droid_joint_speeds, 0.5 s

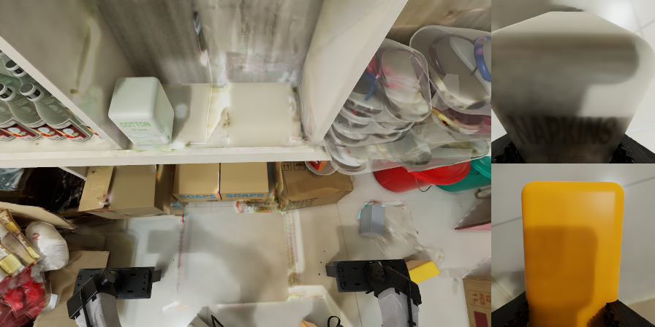R joints 145 148 32 43 -6 -16, -221 -236 107, -29 8 -96, 29 96 -1, 42. L joints -133 153 72 -19 1 -6, -213 148 95, 10 15 -98, -80 60 1, 52. Camera 51 6 1038, 40 -2 -92, -3 -100 1

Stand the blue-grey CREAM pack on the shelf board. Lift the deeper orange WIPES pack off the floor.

[-0.01, -0.54, -0.17, -0.48, -0.02, -0.01, 1.00, 0.01, -0.54, -0.21, -0.41, -0.13, -0.12, 0.88]
